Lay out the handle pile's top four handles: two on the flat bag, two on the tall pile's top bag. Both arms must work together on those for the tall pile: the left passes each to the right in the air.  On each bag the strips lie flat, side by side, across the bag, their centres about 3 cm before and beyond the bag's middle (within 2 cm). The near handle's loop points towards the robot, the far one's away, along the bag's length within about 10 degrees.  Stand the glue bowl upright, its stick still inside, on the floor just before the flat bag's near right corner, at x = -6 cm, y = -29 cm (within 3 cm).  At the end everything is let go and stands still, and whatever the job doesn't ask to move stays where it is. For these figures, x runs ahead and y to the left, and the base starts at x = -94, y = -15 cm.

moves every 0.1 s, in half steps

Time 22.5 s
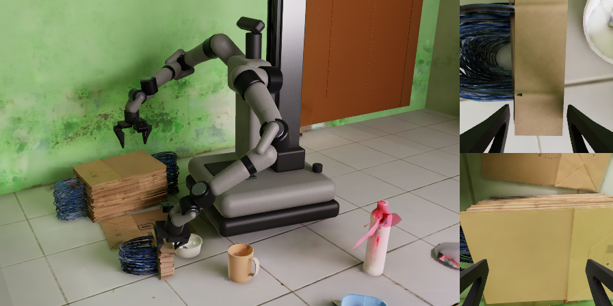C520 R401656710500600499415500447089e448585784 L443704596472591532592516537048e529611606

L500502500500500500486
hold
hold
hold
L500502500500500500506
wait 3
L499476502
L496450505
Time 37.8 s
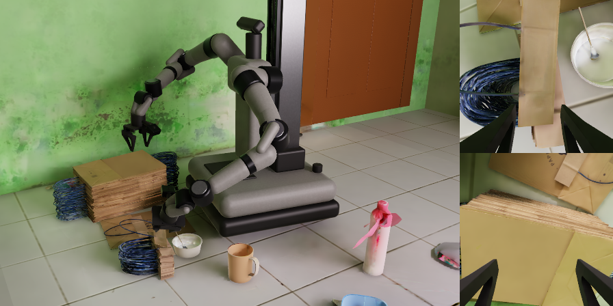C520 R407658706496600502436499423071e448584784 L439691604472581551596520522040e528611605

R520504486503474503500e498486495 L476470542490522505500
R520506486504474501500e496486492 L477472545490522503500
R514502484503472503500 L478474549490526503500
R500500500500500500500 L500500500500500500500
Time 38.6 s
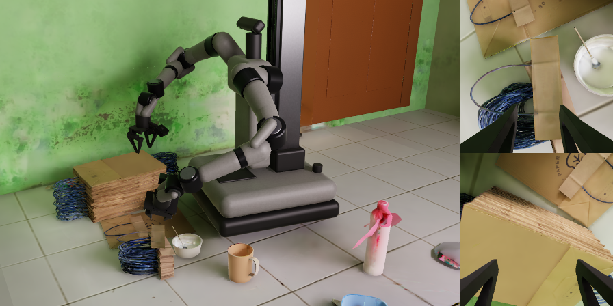C520 R411658704495600504449501414071e448582783 L435685611477584550597523506039e527609605

hold
L501504504
L501504503
L502526484504498495521
L501548467508494490521
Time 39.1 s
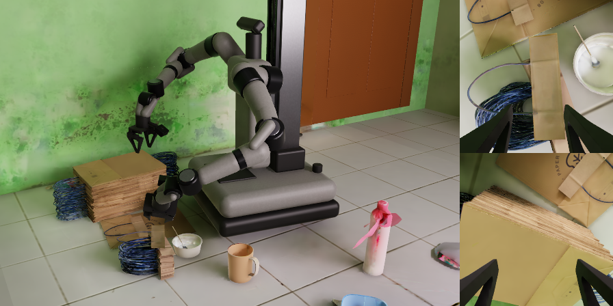C520 R411658704494600504450501414071e448582783 L435688609479583551598520507052e524611606

L500548464508492490512
L496538482508496494500
L490528486505498498500
L492526487
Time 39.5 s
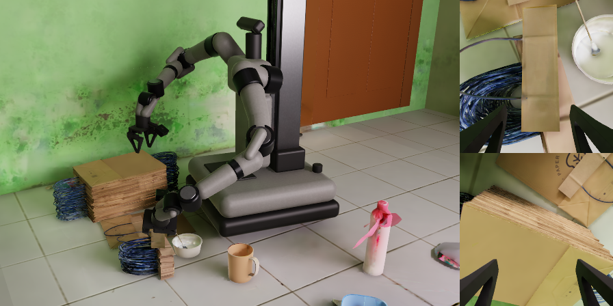C520 R411658704494600504450501413071e448582783 L436696604482582554598514511058e518617609

L495524496
L496520499502500501500
L496516499
L496510499
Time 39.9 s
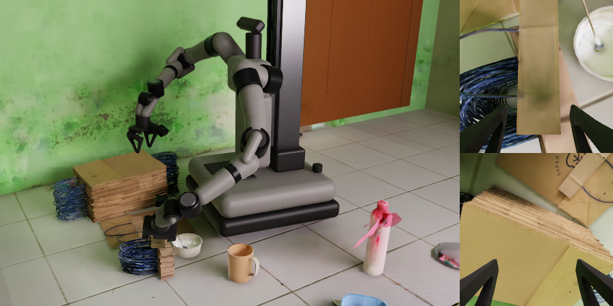C520 R411658704494600504450501413071e448582783 L436701604482582554598513512058e514620612

L496508501
L499510497
L499510497
L498510499
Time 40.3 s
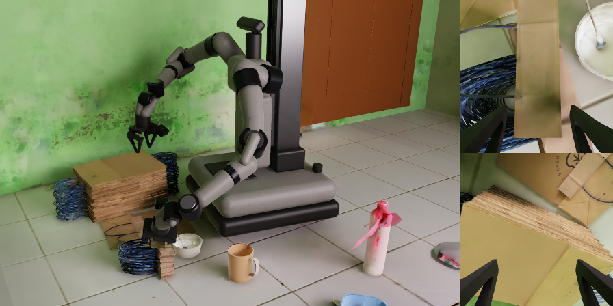C520 R411658704494600504450501413071e448582783 L436703603482582554598513512058e512621613

L497508501
L498506499
L499504497
L497502497
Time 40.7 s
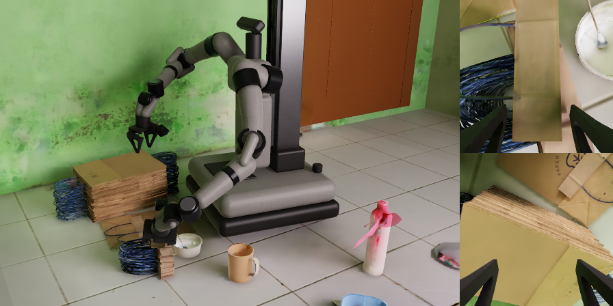C520 R411658704494600504450501413071e448582783 L436704604482582554598513512058e511621614

hold
hold
hold
hold
L501502498
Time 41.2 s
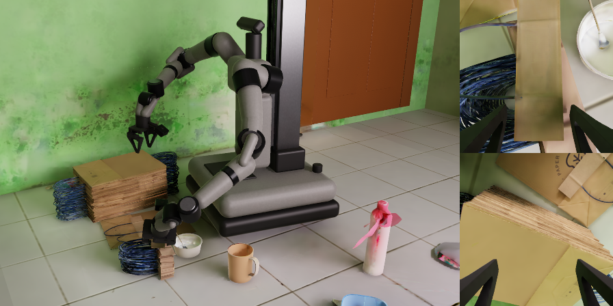C520 R411658704494600504450501413071e448582783 L436704603482582554598514512058e510621614

L500504500
hold
hold
hold
hold
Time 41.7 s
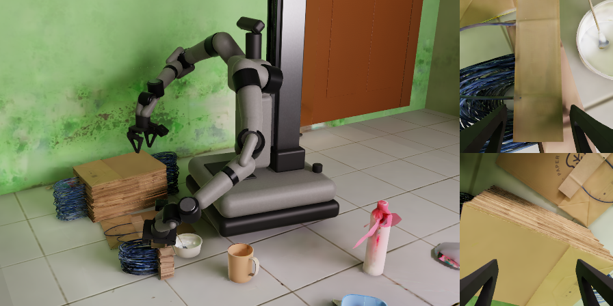C520 R411658704494600504450501413071e448582783 L436704604482582554598514512058e510622614

L499500497500500500480
L498500499500500500481
L500502500500500500490
hold
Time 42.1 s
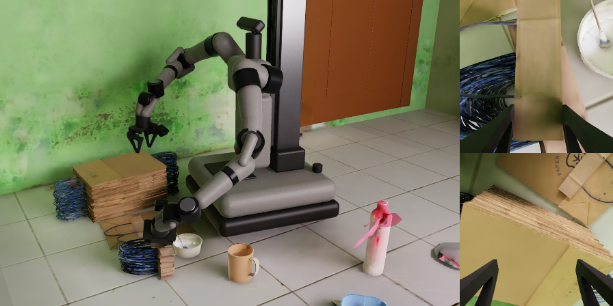C520 R411658704494600504450501413071e448582783 L435704603482582554598514512043e511621614

hold
hold
L502502501500500500506
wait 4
R512504491502484501500 L497476501
R522508485503468503500 L499450504
R533510480505462504500 L496440511497508501500
R533510478503460503500 L493444519493514502500
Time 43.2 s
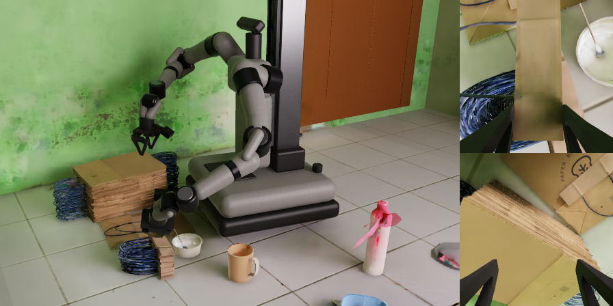C520 R413659702491599505465502406071e448582782 L434696605482582555598515509043e516618610

R530506475503464503500 L488454540492520504500
R527506478503468503500 L482456551492524505500
R523504483502474501500 L481466542492518505500
R523504485502474501500 L481468540490520505500
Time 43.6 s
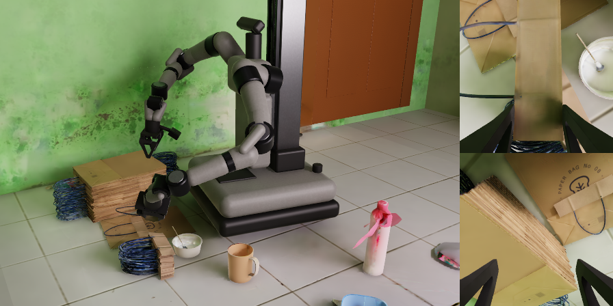C520 R418661699488599505488503401071e447583781 L430687615487584553598519494043e517614608

R523504483503472503500e494492487 L480468544490522505500
R525506484504474501500e493492485 L479466548492522505500
R519504483501474503500 L477464547492522505500
R514504484502474505500 L477464553490524505500
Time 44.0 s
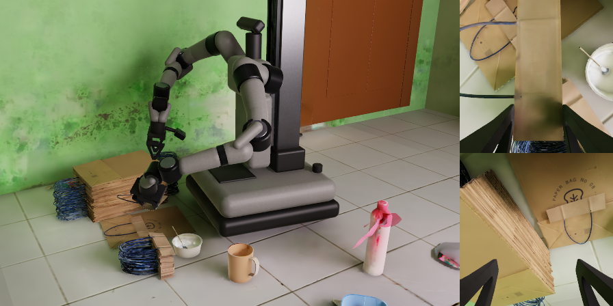C520 R423661695485599504510505401071e446582778 L426680626492587549595522476043e515612608

R520508486503476503500 L475466553492522505500
R523508485504474501500 L473464552492522505500
R520506486504472501500 L475464553490524505500
R520506486502476501500 L477464553492524505500
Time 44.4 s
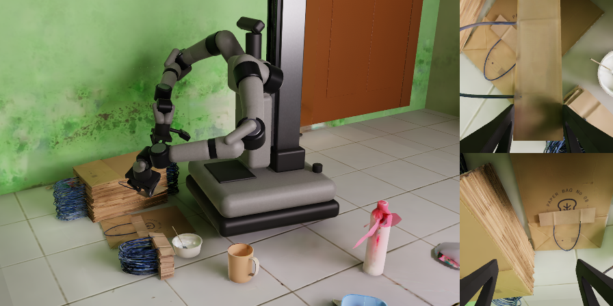C520 R426662693483598503526508404071e445582776 L422674635496589545589523461043e511611609

R520508486501476503500 L475462553491524507500
R520508486503472503500 L477464553491526507500
R523508485504474501500 L476464555494524506500e461474507
R521506484503476503500 L474462554492524505500e457468508
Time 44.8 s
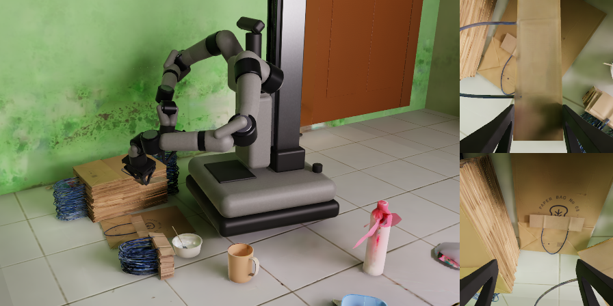C520 R431663690480598501545510411071e444583773 L418666648501592539579523444043e504608611

R521508484503472503500 L469458551490524509500
R523508485502474501500 L470458549492522510500
R523508483503470503500 L487480529495514502500
R526508480505464504500 L497498509e487474500
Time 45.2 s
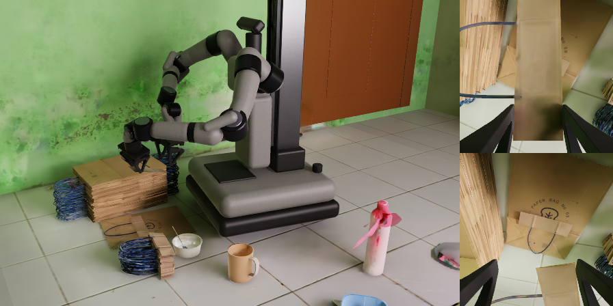C520 R434664687478597499560513421071e442584770 L413659655500593536571525434043e497605613

R521512476504468501500 L501506496e493470495
R508512471501474503500 L498498493
R489516471501484503500 L494492494
R483516471500492500500
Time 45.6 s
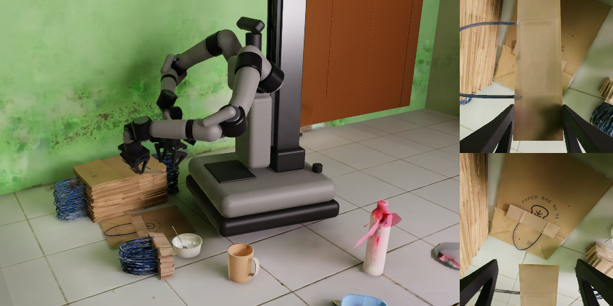C520 R435667682476597497574516434071e440587764 L413660655502594534571523433043e496602613

R483512475
R488508479 Le497480497
R492508482 Le497478497
R488508485 L498498495
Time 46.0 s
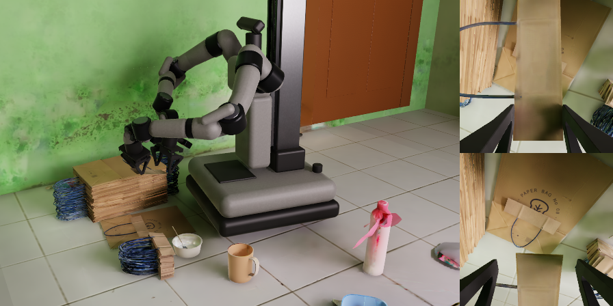C520 R432669679476597497574516435071e439588761 L414661655502594535571523433043e496600613

R490506486 L497498497
R492506487
R492506487
R491506488
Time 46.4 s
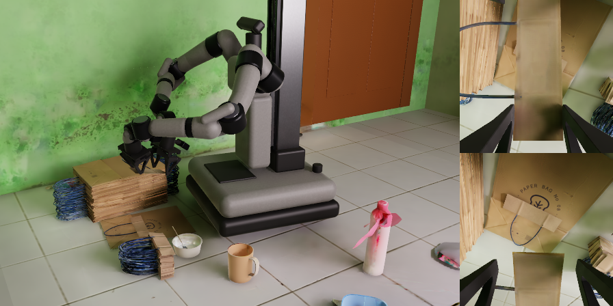C520 R430670676476597497574516435071e439589758 L413660655502594535571523433043e496599612

R494504492
R499502496 Le499488497
R501502496 Le499488497
R501502496
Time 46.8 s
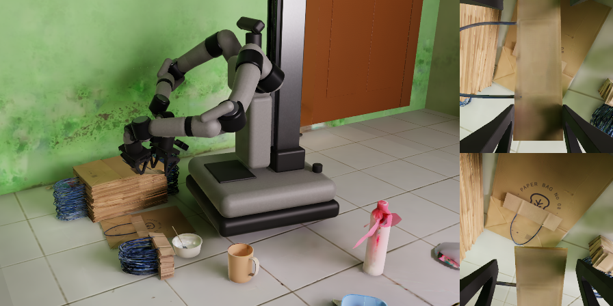C520 R429670676476597497574516435071e439590758 L414661655502594535571523433043e496598612

R501502496
hold
hold
hold
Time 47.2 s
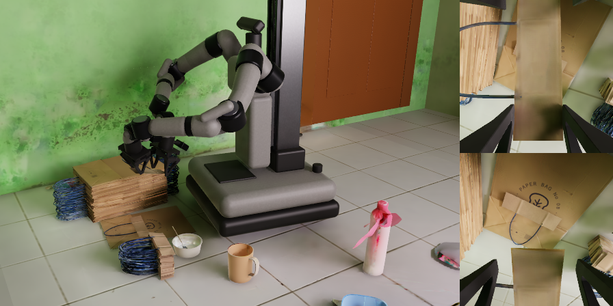C520 R430670676476597497574516435071e439590757 L413660655502594535571523433043e496598612

hold
hold
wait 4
R496506499
R492510497
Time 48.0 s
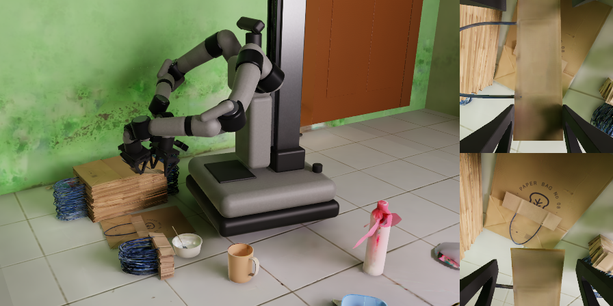C520 R429670675476597497574516435071e439590757 L413660655502594535571523433043e495597612

R497510497
R501504498
hold
hold
hold
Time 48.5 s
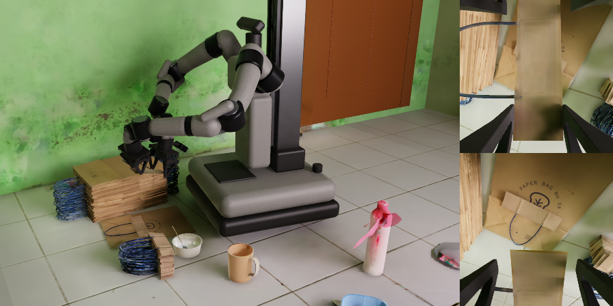C520 R429671675476597497574516435071e438591757 L413660655502594535571523433043e495597612

R501502498500498500468
R501502498500498500468
R500500500500500500482
hold
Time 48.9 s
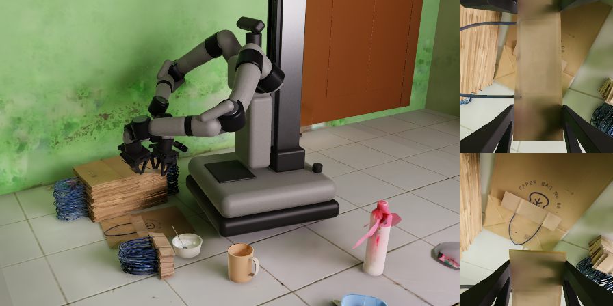C520 R429671675476597497575516435044e438591757 L413660655502594535571523433043e495597612

hold
hold
R500502500500500500506
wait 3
L500500500500500500522
L500500500500500500522
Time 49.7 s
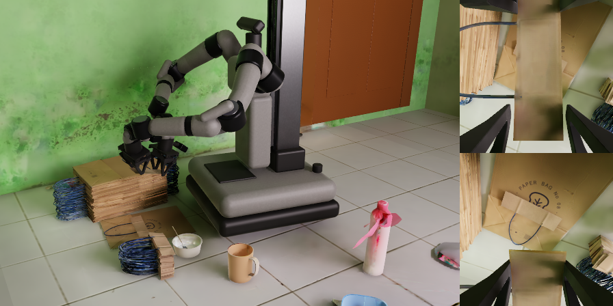C520 R429671675476597497575516435044e438591757 L413660655502594535571523433057e495597612

L500502500500500500514
hold
hold
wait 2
R504508506 L496484482502496501500
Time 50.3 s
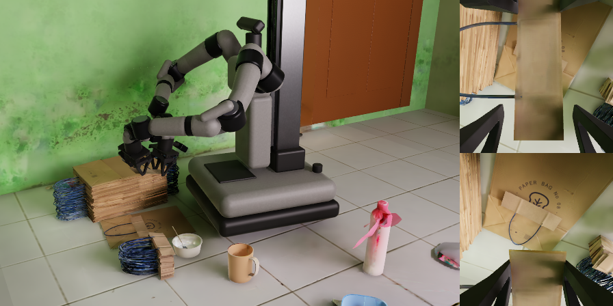C520 R429671675476597497575516435044e439591757 L413660655502594535571524434064e496597612

R508514513500502500500 L493468461502494501500
R509516512499510497500 L500478441503484499500
R510518508499518496500 L512498432503478497500
R507512498498524495500 L527524435506472494500
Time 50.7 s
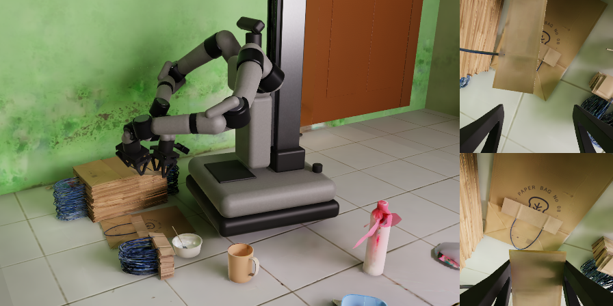C520 R430673676478597497569514429044e439593758 L414657644498593538578525443064e500594609

R506512494498528495500 L533538444510470495500
R504510495498524495500 L526534456508476496500
R503508492498524495500 L526534456508474496500
R500506489496530494500 L526532452510472497500
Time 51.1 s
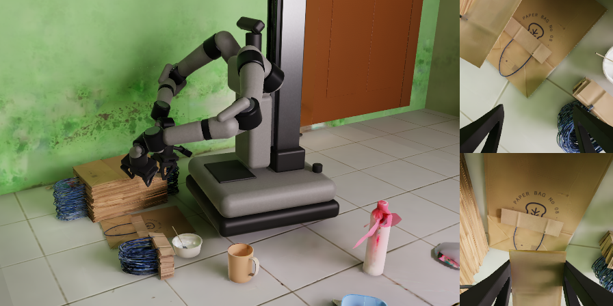C520 R430675675481598499559511420044e439595758 L419663636494590542587526457064e507594606

R499504491498526495500 L526530456506476496500
R501506492498526495500 L526534452506474496500
R500506487496530494500 L526534450510470497500
R501506490498526495500 L527534454508474494500
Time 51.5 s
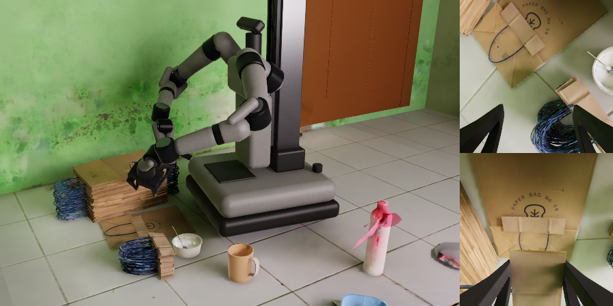C520 R430677674485599501539507408044e440598759 L425670626487588546594525477064e514594604

R503506491498524495500 L526536450506474494500
R503506486496528494500 L525534447508472496500
R502504488496526494500 L526532452506474496500
R507504488498524495500e499504491 L529536449506474496500
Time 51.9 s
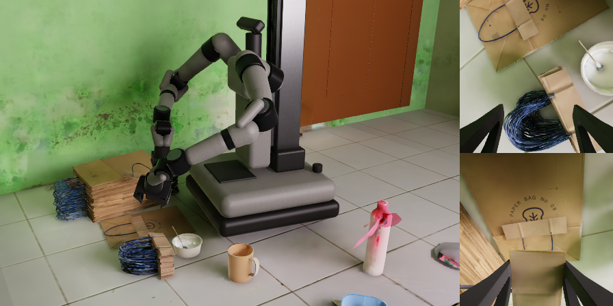C520 R429678672488599501522503402044e441601758 L430676616481586548597524495064e519594603

R505504485496528494500e499502491 L527534448510472497500
R505504487498524495500 L526534452508474496500
R501508492498526495500 L528534453508476496500
R503510491498530493500 L526534452508472496500
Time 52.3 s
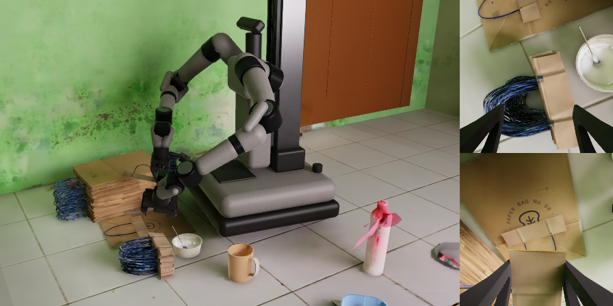C520 R430678669491600500504501400044e441602757 L435682607474583549597521514064e522596603

R505508493498526493500 L525532454506476496500
R503506486496528494500 L527540454506476494500
R503508486496536492500e500506487 L523544453510474497500
R506504489498522493500e498496489 L516532472505484498500
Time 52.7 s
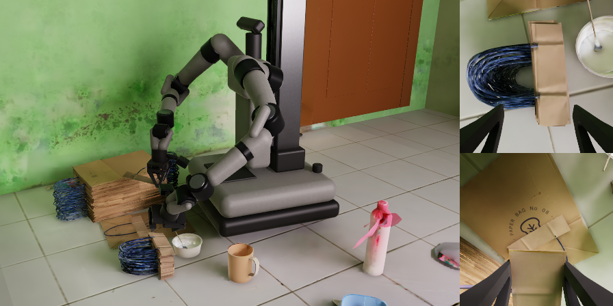C520 R430680668496600500483499401044e441605756 L440688597469582547594518530064e523598603

R501504490497520497500 L508532495504492499500
R498506487496532494500 L499534497504494501500
R506510483495540492500 L498534493502494501500
R507510481495540490500 L504534501
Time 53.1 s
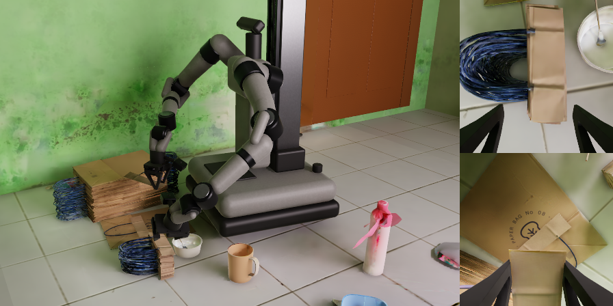C520 R429681666498600498464497407044e442607754 L442694595467582547592516536064e523603604

R506512483495538490500 L495518507
R504516484495538492500e504518482 L494506504
R503536492495540490500e508524484 L496502501
R499552496496538492500 L497500501
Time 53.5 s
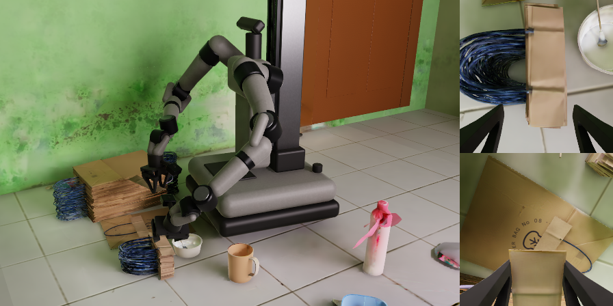C520 R429685663503600493437497422044e444613751 L442696595467582548592516536064e522604604

R504570499497536490500
R502574501497534490500
R501558503496526492500
R502558501496526494500
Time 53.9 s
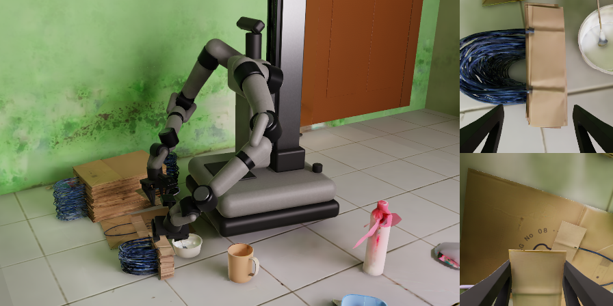C520 R428698663506599490422498437044e448622749 L442696595467581548592516536064e522604604

R500566500496530494500
R503564503498526493500
R507562505498522493500
R503554499496522494500
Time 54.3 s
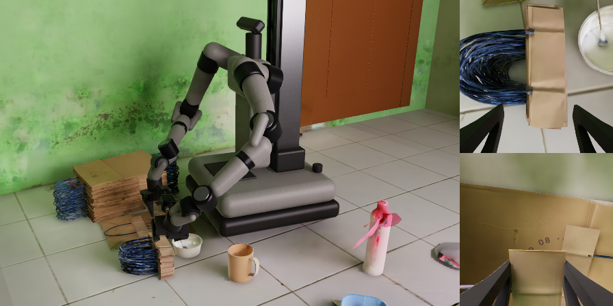C520 R428709664507599487413499450044e453629747 L442696596467581548592516536064e522605604

R500550500498520495500
R506532500499512496500
R505524498499506497500
R501522496499506497500
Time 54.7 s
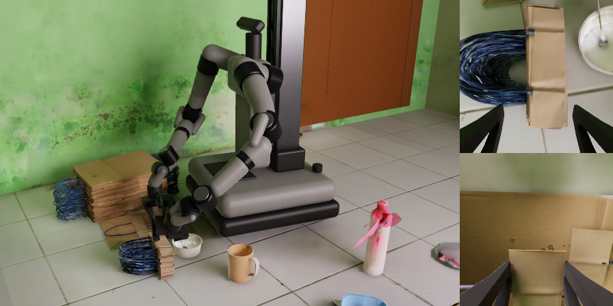C520 R428716664508599485409501458044e456633745 L442696596467581548592516536064e522605604

R498524499499506497500
R505522498
R506514496
R502512494
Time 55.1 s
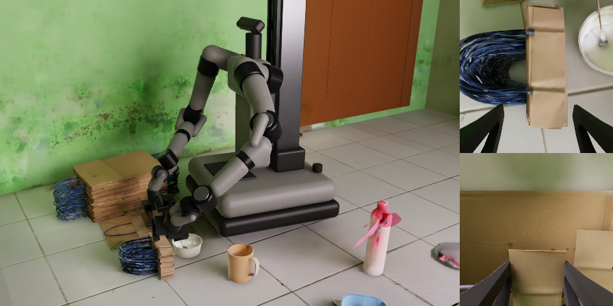C520 R428720665508598485408502461044e458634743 L442696596467581548592516536064e522605604

R498514495
R501516498
R503514499
R501510496
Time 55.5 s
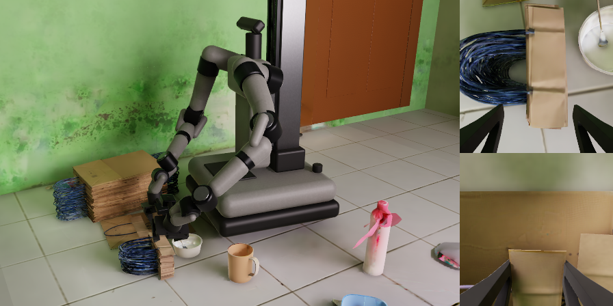C520 R428723665509598485408502461044e458635742 L442696596467581548592516536064e522605604

R498506495
R498502495
hold
hold
hold
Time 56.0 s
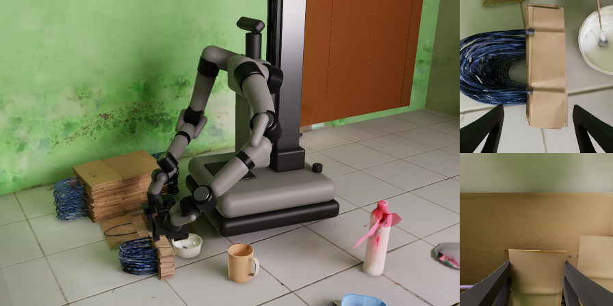C520 R428723664509598485408502461044e458635742 L442696596467581548592516536064e522605604

R499500497500502500514
R498502499500502500510
R500502500500500500505
R501502504
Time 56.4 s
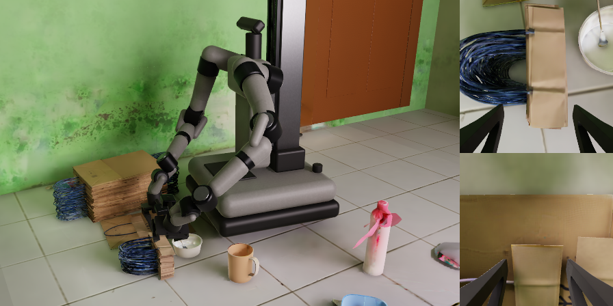C520 R428723664509598484408502461054e458635742 L442696596467581548592516536064e522605605

R501502503
hold
R500474500 L504522501
R500446500 L508542503499498502500
R495428502501500504500 L510548508
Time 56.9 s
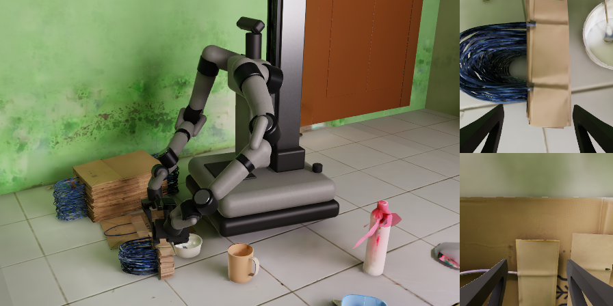C520 R428716663508598483408500461054e457634744 L442701595466582546591518537064e521607605

R488428509502498507500 L510540512
R495458513 L501520504
R490458516504498506500 L497510501
R490446522507496511500 L498508499
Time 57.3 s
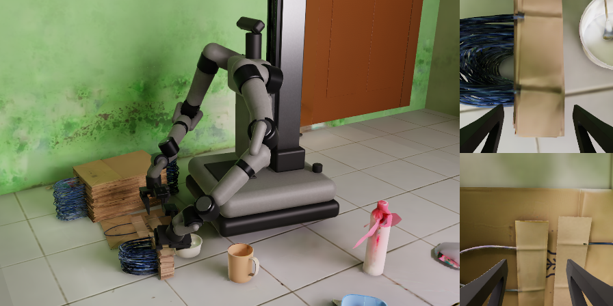C520 R426707665504599485409497460054e454630748 L443705596466581547591517537064e520611607

R488444515504494512500 L500508500
R477440515503494514500 L501508503
R479442522505494515500 L503508503
R482444521505494515500 L504508501
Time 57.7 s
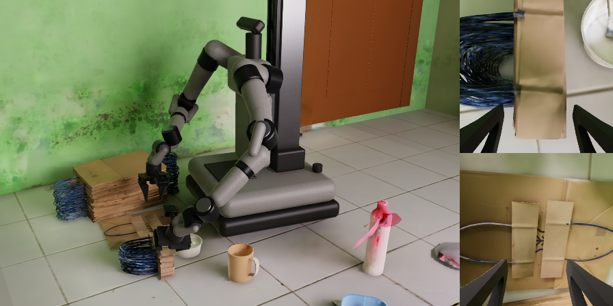C520 R423694667494599487412489454054e449622752 L443706596465581547591518537064e520612607

R486466514503498510500 L502504501
R489474513504498508500
R495474515504498506500 L501502503
R492470510502498507500 L501502503
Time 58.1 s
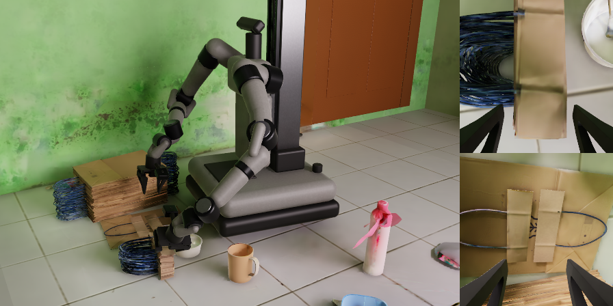C520 R421688669489599488414484452054e447618754 L443706596465581547591518537064e520612607

R488472509502498507500
R496484511
R498486510503498503500
R497486508
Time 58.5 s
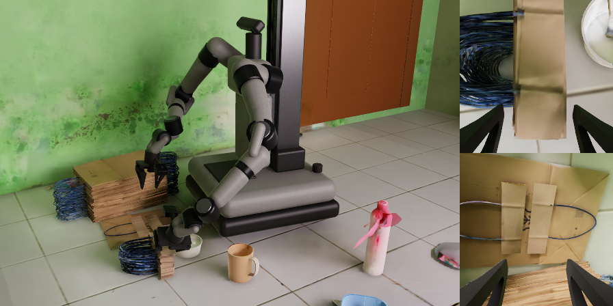C520 R420684670486598488415482451054e446615755 L443706596465581547591518537064e519612607

R497486508503500503500
R497486509503500503500
R499490508
R500494506
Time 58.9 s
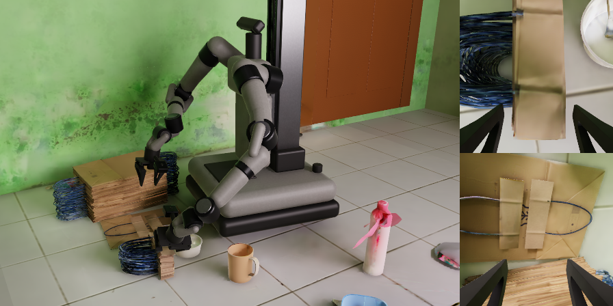C520 R419681671484598489416480450054e445613756 L443706596466581547591518537064e519612608

R501500504
hold
hold
hold
hold
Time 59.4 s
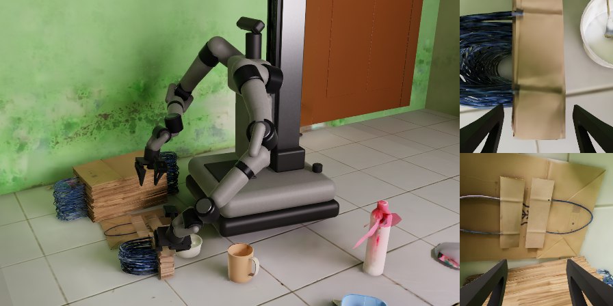C520 R419681671484598490415481450054e445613756 L443706596466581547591517537064e519612608

hold
hold
L502502501500500500478
L500502500500500500478
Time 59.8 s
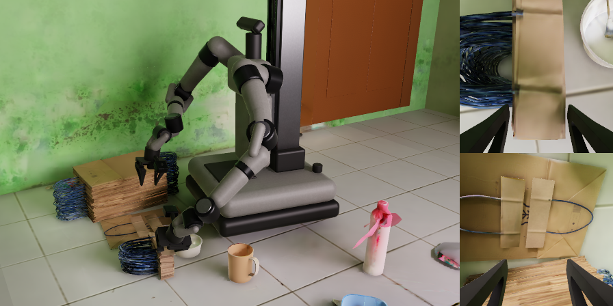C520 R419681671484598490415481450054e445613756 L443706596466581547591517537050e519612608

L500502500500500500489
hold
hold
hold
L500502500500500500506
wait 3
R485498507499498502519 L499474502
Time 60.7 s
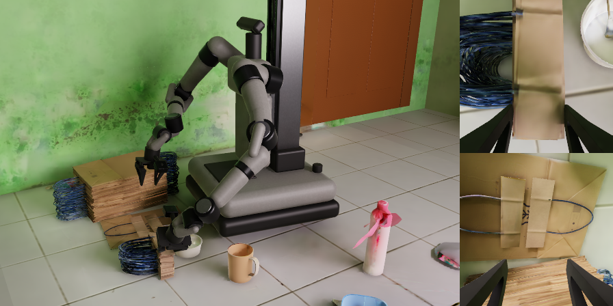C520 R419681672484598490415481450058e445613756 L443706597466581547591517537047e520611607

R468496512501498504519 L496446505
R457496514500498506510 L485438518497496501500
R455494512500498506500 L472442524495492502500
R471500511 L481466523
